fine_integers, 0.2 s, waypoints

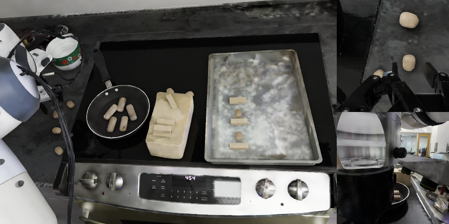R 591 417 33, 1 -1 -100, -29 96 -1, 46. Camera -4 -208 872, 56 22 -80, 14 -98 -17
59096,41703,3276,-4623,31031,-96,4605

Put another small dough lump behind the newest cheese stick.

58923,41760,3228,-4573,31063,-88,4669
